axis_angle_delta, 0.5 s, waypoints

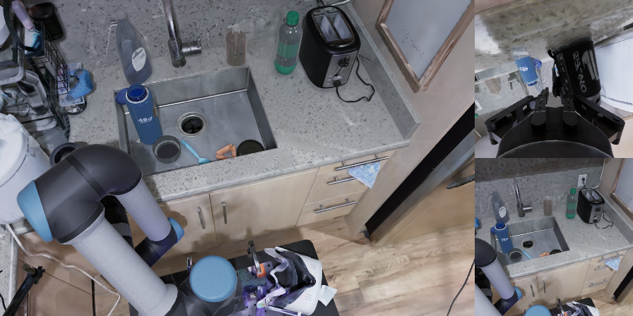R 367 235 249, 100 5 0, -4 96 29, 26. Camera -204 -2 1251, 47 -14 -87, -28 -96 0

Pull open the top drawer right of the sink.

position: -1.0 0.0 2.9; rotation: -0.62 0.79 0.05 0.3; gripper: 7.0
